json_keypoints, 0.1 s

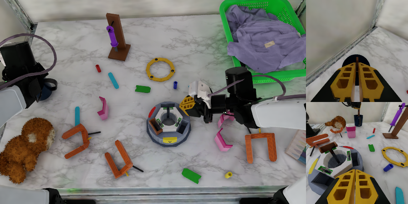R 300 -58 63, 15 91 -38, 99 -15 2, 0. L 403 443 135, 60 59 -55, 70 -71 -1, 4. Camera -4 8 696, 45 4 -89, -1 -100 -5
{"right": {"points": [281.8, -167.1, 109.2, 289.7, -56.1, 63.0, 309.5, -59.2, 63.3]}, "left": {"points": [331.5, 372.9, 201.1, 411.2, 435.0, 135.3, 394.6, 451.9, 135.5]}}

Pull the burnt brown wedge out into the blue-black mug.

{"right": {"points": [281.1, -169.3, 104.3, 290.4, -60.1, 54.5, 310.1, -63.5, 54.6]}, "left": {"points": [332.4, 372.7, 185.5, 412.0, 434.4, 119.6, 398.2, 449.0, 119.6]}}
